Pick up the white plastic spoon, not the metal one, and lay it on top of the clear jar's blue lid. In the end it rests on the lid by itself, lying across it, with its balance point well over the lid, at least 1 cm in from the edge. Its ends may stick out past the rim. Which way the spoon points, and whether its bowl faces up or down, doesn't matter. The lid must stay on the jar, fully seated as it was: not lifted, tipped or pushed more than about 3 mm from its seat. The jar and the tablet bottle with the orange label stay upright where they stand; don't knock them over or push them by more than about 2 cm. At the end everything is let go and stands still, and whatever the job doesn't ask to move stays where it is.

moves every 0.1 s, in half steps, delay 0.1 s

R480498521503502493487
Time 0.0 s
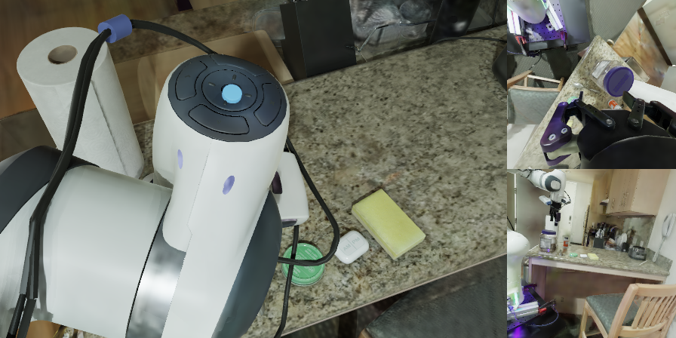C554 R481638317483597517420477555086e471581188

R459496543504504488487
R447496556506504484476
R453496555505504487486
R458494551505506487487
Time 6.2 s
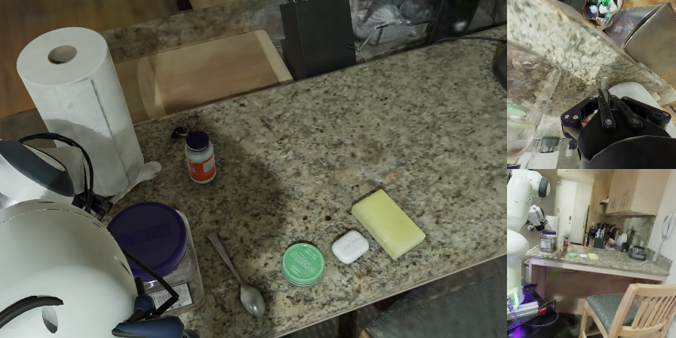C554 R434684365529589535424500565009e479581252

R509400474
R513402466
R517406454
R518410449
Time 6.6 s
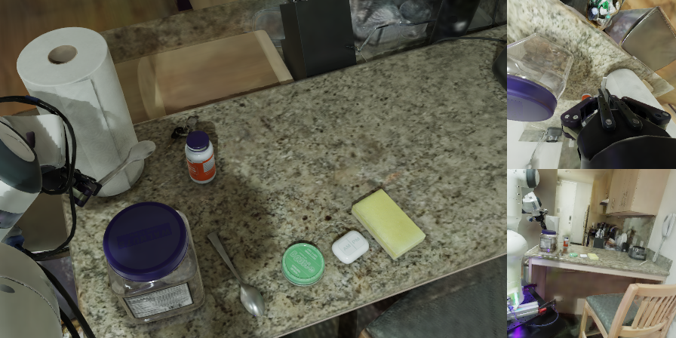C554 R436663360530589535424500565009e474577235

R520422445
R522432444
R514464464
R504490488
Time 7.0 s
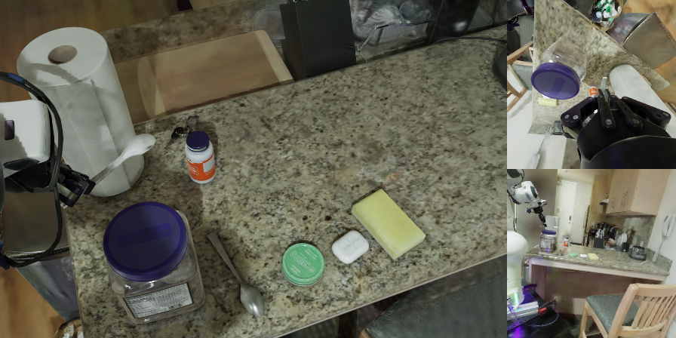C554 R439647349530589535424500565009e467576218

R498508501
hold
R499494498
R499496498
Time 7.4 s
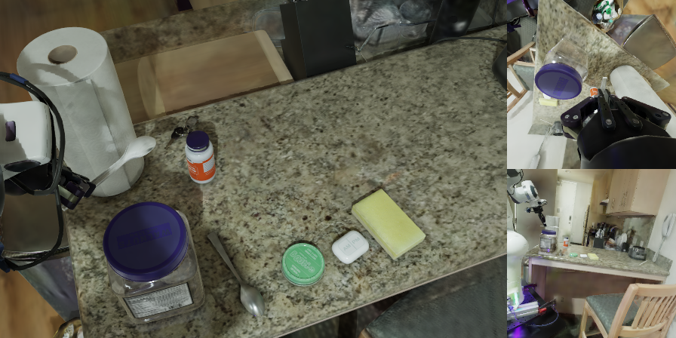C554 R440647349529589534424500565009e467576216

hold
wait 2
R510486476
R522472451
R517474451
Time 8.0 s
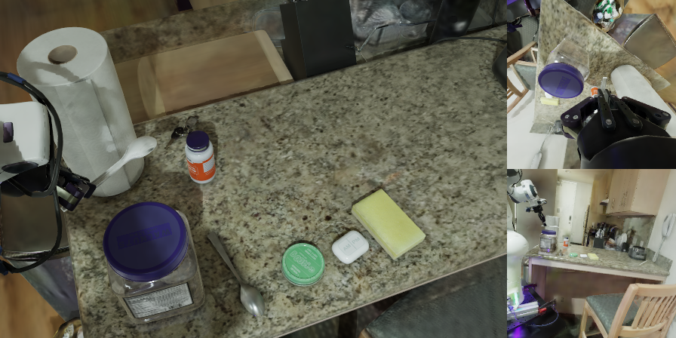C554 R441645346530589534424501565009e466576213

R516488450
R522502448
R530494435
R522500434
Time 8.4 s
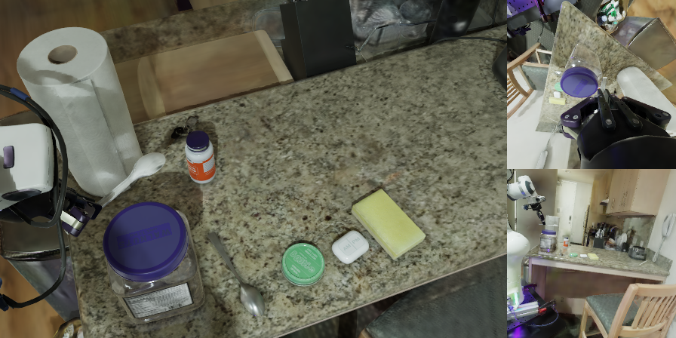C554 R446642335530589534424501565009e465579200

R520512445
R520516459
R513510466
R507504478
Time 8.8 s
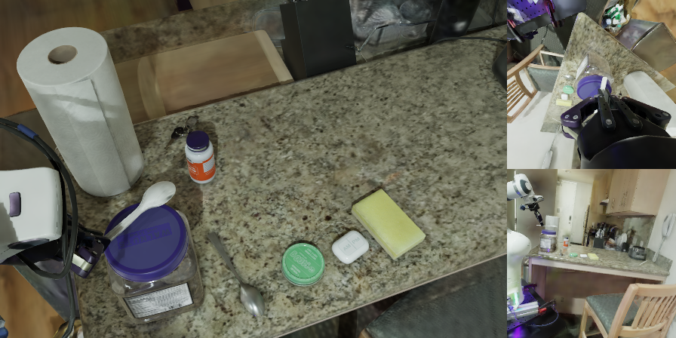C554 R450644324530589534424501565009e465583187

R502512489
R502518496
R501522497
R501518497
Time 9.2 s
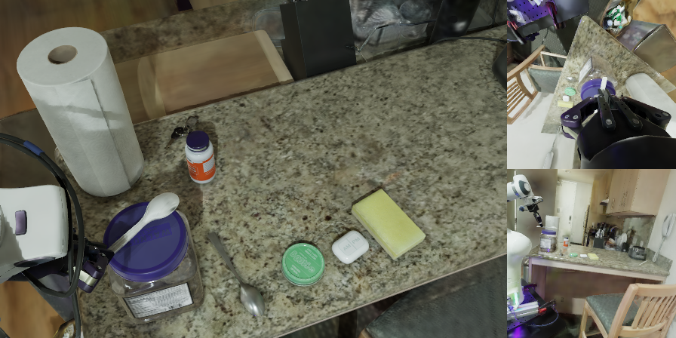C554 R451647322530589534424501565009e466584184

R499514496
R499514496
R498514497
R499510498
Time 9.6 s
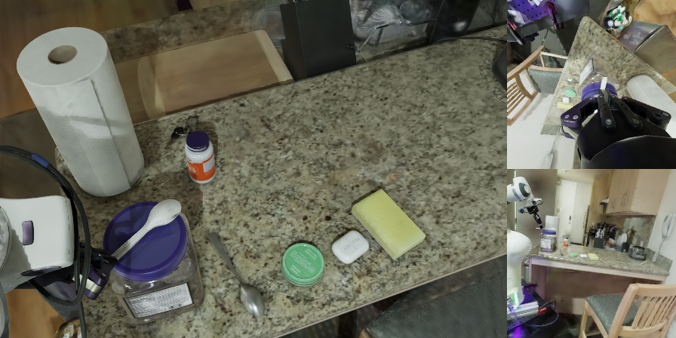C554 R451650321530589534424501565009e466584184

R499504498
hold
hold
hold
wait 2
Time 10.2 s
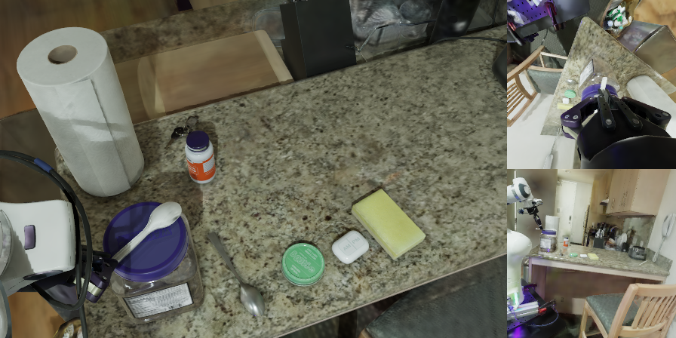C554 R451651321530589534424501565009e466584183

hold
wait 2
R500502500500500500540
R500502500500500500540
R500496500500500500540
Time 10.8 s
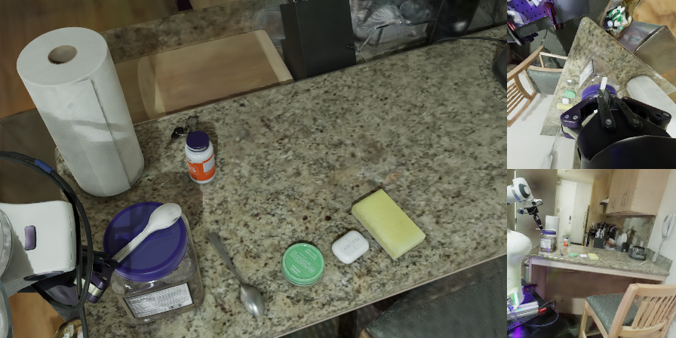C554 R451651321530589535424500565015e466584183

R500488500500500500540
R498462497500500500540
R494440492499500498540
R491418487499500498539
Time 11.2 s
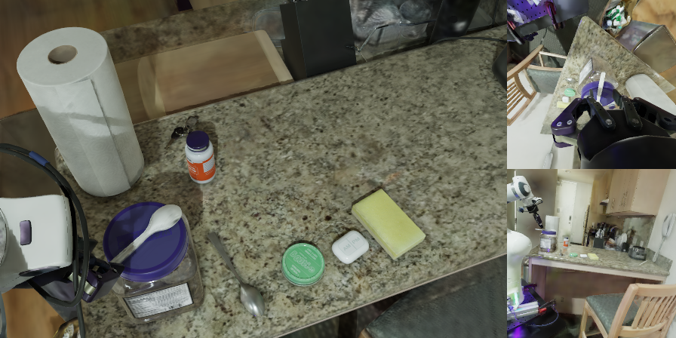C554 R451646321530589535424500564052e466585182

R489412484497500499530
R491418484498500501520
R491426487498500501511
R495462493
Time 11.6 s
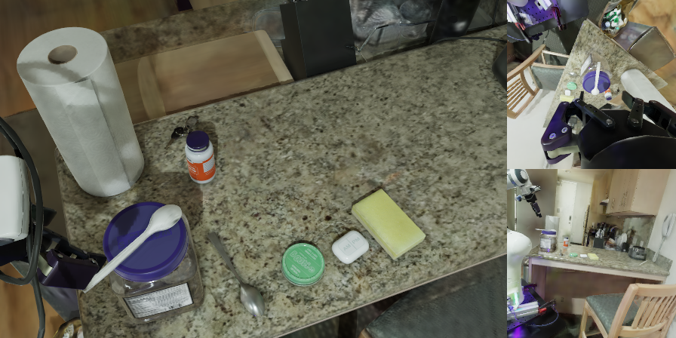C554 R449628318529589535423500564085e466585181

R499490498
R502508503
R501504504
hold
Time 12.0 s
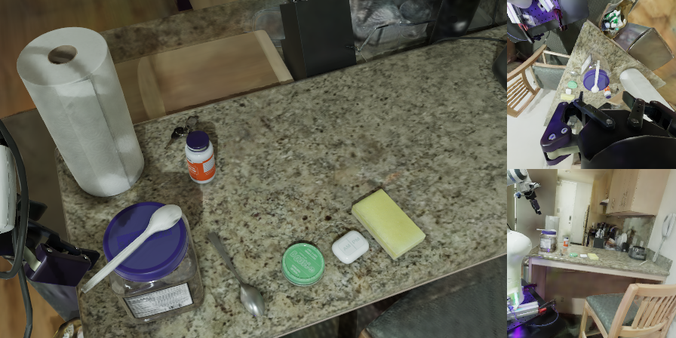C554 R448625317529589535423500564086e466585181

hold
hold
hold
hold
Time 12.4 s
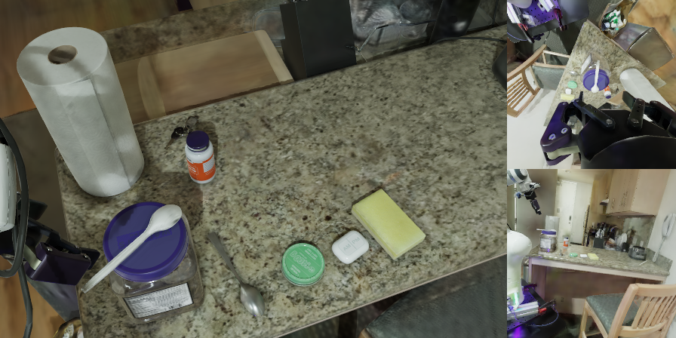C554 R448625318529589535423500564086e466585181

hold
hold
hold
hold
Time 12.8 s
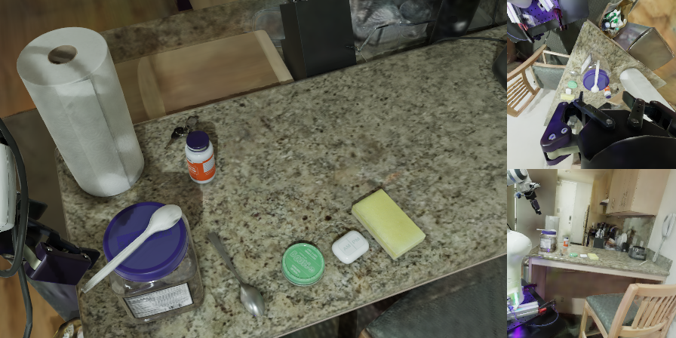C554 R448625318529589535423500564086e466585182

hold
hold
hold
hold
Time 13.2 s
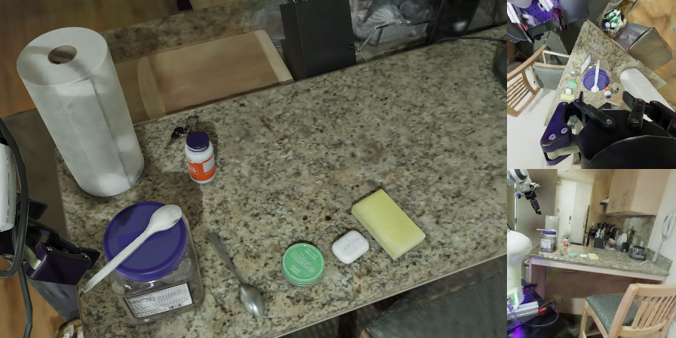C554 R448625318529589535423500564086e466585182

hold
hold
hold
hold
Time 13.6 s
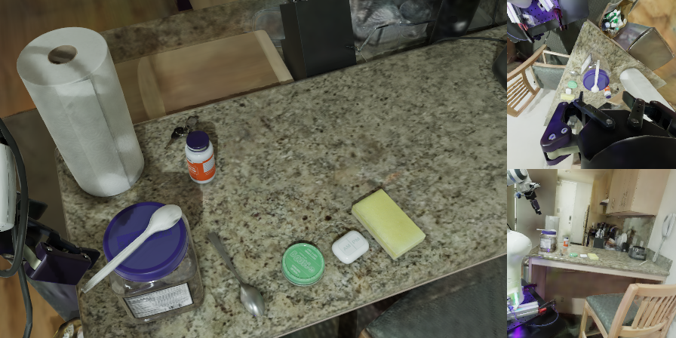C554 R448625318529589535423500564086e466585182

done
